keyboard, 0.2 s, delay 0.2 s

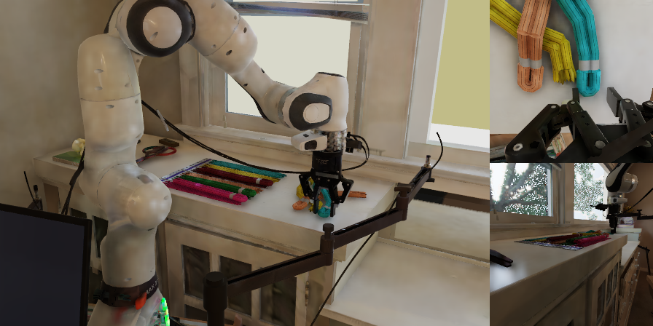R 207 491 1096, 1 100 -2, 88 -2 -48, 41. Camera 513, 0 32 95, 100 -1 0

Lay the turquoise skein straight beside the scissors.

> d3 f1 w6
